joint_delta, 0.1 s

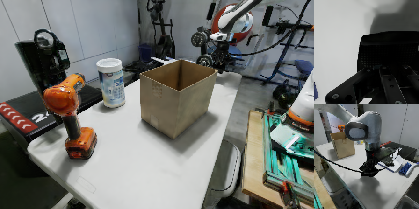R joints -13 6 -26 -126 6 131 -130, 426 -332 94, 0 1 -100, -100 5 1, 13. Camera 298 749 439, 39 -73 -56, -87 -49 3

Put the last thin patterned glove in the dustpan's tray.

R499480497517484464518487
